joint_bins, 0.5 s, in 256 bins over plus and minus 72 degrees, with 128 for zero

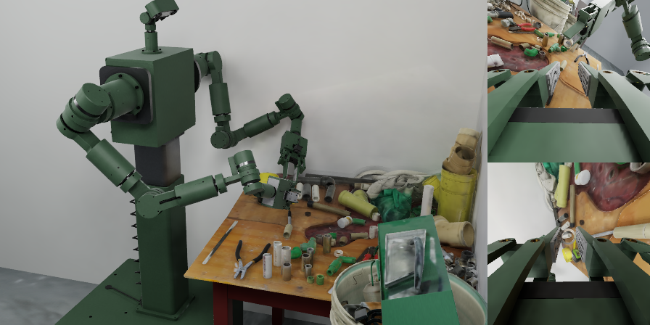R joints 137 -94 66 62 70 -70 -145, 524 -20 130, 12 90 -42, -14 -40 -91, 25. L joints -104 -105 89 -106 -50 97 34, 469 114 139, 18 -90 -41, -83 -36 43, 32. Camera 951 -1675 871, -32 88 -34, 94 35 0

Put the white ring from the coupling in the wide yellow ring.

119 122 133 128 133 134 123 57 120 131 127 152 113 119 164 95
